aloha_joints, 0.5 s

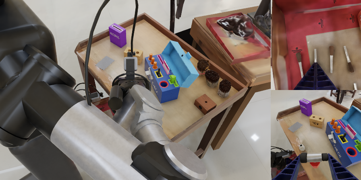R joints -33 -79 64 -135 -1 19 -33, 328 -78 187, 52 70 -49, 81 -59 0, 56. L joints -11 18 -61 -51 -49 19 0, 244 116 -212, 53 -23 -82, -40 -92 0, 3. Camera -23 -537 853, 39 48 -79, 78 -63 0
[-0.192, 0.308, -1.058, -0.896, -0.861, 0.330, 0.008, 0.02, -0.577, -1.377, 1.118, -2.358, -0.018, 0.328, -0.569, 0.54]

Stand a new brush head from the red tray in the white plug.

[-0.197, 0.367, -1.112, -1.008, -0.718, 0.391, 0.098, 0.00, -0.577, -1.377, 1.118, -2.358, -0.018, 0.328, -0.569, 0.15]
